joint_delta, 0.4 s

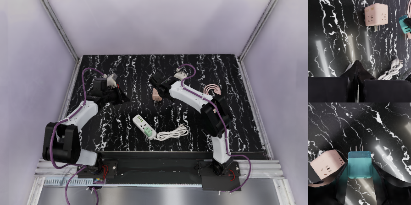R joints 42 116 94 -52 41 74, 387 -78 105, 60 -35 -71, -59 -80 -11, 41. L joints -8 82 48 -9 30 -26, 338 162 120, 56 -57 -60, -13 -77 62, 0. Camera -161 1 955, 50 2 -87, 1 -100 -2

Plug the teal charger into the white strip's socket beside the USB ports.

R543570701249079641484
